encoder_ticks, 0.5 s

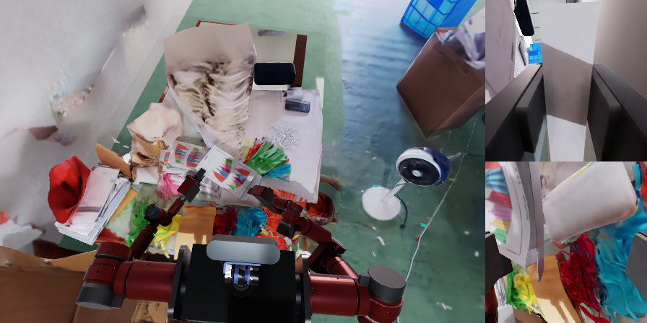R joints 139 -103 33 95 22 -90 -80, 409 -47 226, 45 47 -76, -30 -72 -62, 78. L joints -83 -84 114 -105 -117 6 29, 525 221 208, 85 -50 15, -17 0 99, 21. Camera -103 3 1354, 53 2 -85, 7 -100 2
3629,877,2420,3129,2300,1023,1133,78,1104,1090,3340,859,713,2120,2382,21

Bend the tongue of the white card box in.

3656,908,2470,3163,2340,1006,1105,77,1104,1090,3340,859,713,2120,2382,17
